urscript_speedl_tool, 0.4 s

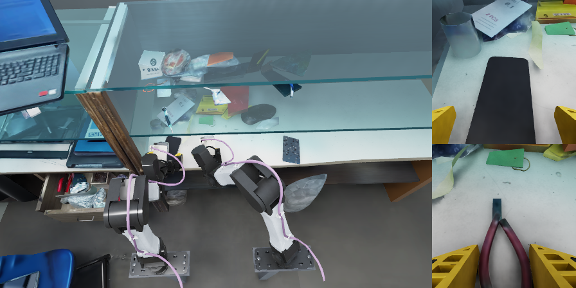R -59 941 568, -8 54 84, 100 0 10, 46. L -234 917 540, 10 42 90, 99 -1 -10, 93. Camera 956, -2 84 54, 100 3 0

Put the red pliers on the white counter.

speedl(in_tool([0.000, 0.000, 0.000, 0.00, 0.00, 0.00]), a=5) # right
rq_move(146) # right
speedl(in_tool([0.000, 0.000, 0.000, 0.00, 0.00, 0.00]), a=5) # left
rq_move(0) # left
